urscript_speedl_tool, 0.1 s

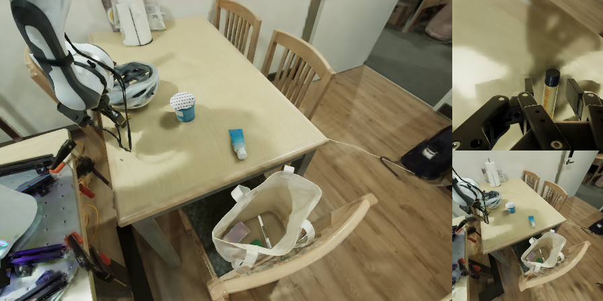R -408 589 614, 14 97 20, -82 1 57, 41. Camera 605, 0 78 63, 100 -1 0

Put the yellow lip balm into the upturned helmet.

speedl(in_tool([-0.002, 0.002, 0.009, 0.00, 0.00, 0.00]), a=5)
rq_move(149)
